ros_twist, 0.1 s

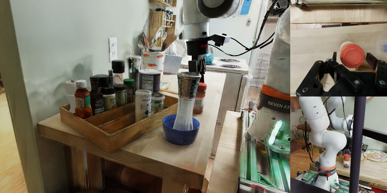R 251 -48 110, -17 1 -99, 4 100 0, 73. Camera 122 651 301, 42 -84 -34, -89 -46 3

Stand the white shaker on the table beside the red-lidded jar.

twist: {linear: {x: 0.000, y: 0.030, z: 0.111}, angular: {x: 0.00, y: 0.00, z: 0.00}}
gripper: {position: 0.074}
